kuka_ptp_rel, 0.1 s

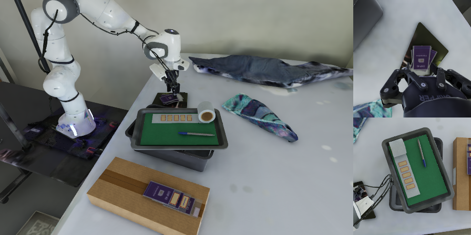R joints 21 3 8 -129 0 132 -18, 463 253 74, -2 -1 -100, -71 70 1, 70. Camera 805 -671 714, -25 73 -64, 95 32 0

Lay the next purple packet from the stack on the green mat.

PTP_REL {A1 -0.02, A2 0.14, A3 -0.02, A4 -0.02, A5 -0.02, A6 0.16, A7 -0.03}
GRIP(69.0)
